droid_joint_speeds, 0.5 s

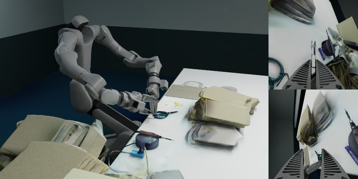R joints -14 -70 -80 -46 125 -75 33, 603 -333 184, 51 76 -40, -19 -35 -92, 59. L joints 44 20 43 -82 -111 54 32, 555 -173 74, 23 -75 -62, -27 -66 70, 14. Camera 998 -1730 808, -32 88 -34, 94 34 0

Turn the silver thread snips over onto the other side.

[0.13, -0.01, -0.23, -0.03, 0.06, 0.05, 0.05, 0.50, -0.21, -0.24, 0.24, -0.06, 0.13, 0.10, 0.57, 0.93]
